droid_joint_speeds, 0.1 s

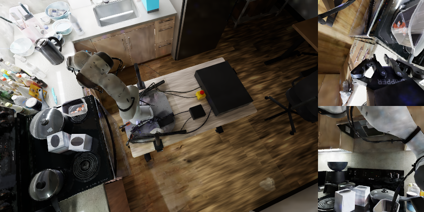R joints -28 14 -32 -131 54 128 -39, 346 -394 60, 46 26 -85, 74 42 53, 36. Camera -43 474 1254, -13 -36 -93, -94 35 0

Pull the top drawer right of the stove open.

[-0.23, 0.30, 0.12, 0.09, 0.54, -0.08, -0.32, 0.59]
